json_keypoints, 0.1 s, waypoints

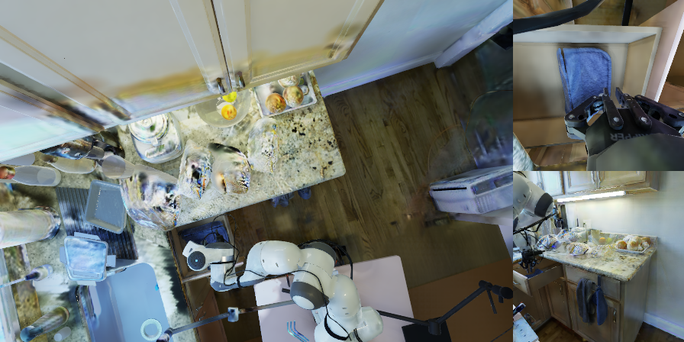R 329 509 -70, -10 4 -99, -99 -9 10, 23. Camera 549 229 1424, 8 -2 -100, -21 -98 0
{"arm": {"points": [340.9, 504.9, 49.0, 349.9, 511.1, -72.4, 307.6, 507.4, -68.2]}}

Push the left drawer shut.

{"arm": {"points": [317.5, 463.4, 123.5, 327.9, 464.3, 2.1, 286.0, 460.5, 5.8]}}
